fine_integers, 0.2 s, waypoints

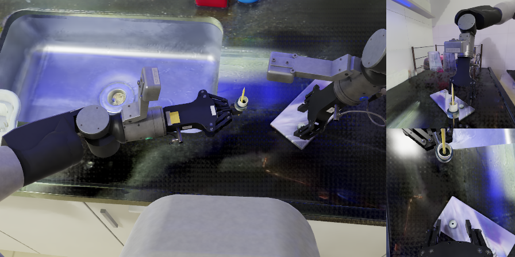R 417 -137 44, 8 36 -93, 98 -22 0, 47. L 424 -11 80, 20 -98 -8, -98 -20 0, 2. Camera -3 7 858, 44 7 -89, 2 -100 -7
41693,-13692,4371,-22400,-17940,-4283,4747,42385,-1076,7970,14276,-11624,13130,246

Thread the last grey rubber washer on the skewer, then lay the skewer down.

41765,-13879,4311,-22453,-17877,-4258,4844,42388,-1056,7953,14267,-11616,13125,0
